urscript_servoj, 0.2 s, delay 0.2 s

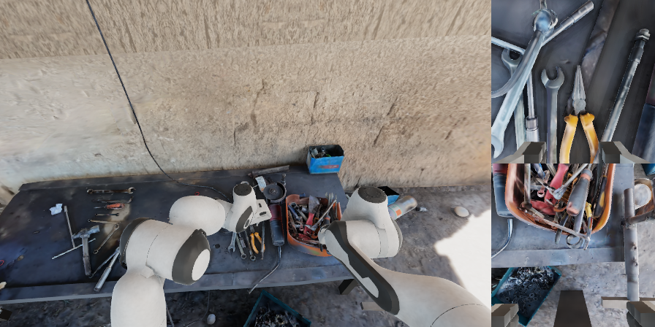R joints 0 -39 1 -159 0 119 45, 322 -300 307, -2 -1 -100, 1 -100 1, 78. L joints -16 28 -11 -120 2 150 3, 520 23 99, 0 -8 -100, 24 -97 8, 37. Camera -45 29 1133, 68 0 -73, -4 -100 -3
servoj([0.0079, -0.6794, 0.0134, -2.7834, -0.0004, 2.0852, 0.7918]) # right
rq_move(0) # right
servoj([-0.2811, 0.4934, -0.1994, -2.0920, 0.0425, 2.6131, 0.0454]) # left
rq_move(133) # left

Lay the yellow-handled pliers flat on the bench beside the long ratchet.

servoj([-0.3296, 0.5806, -0.1640, -2.0109, 0.0747, 2.6283, -0.0132]) # left
rq_move(128) # left
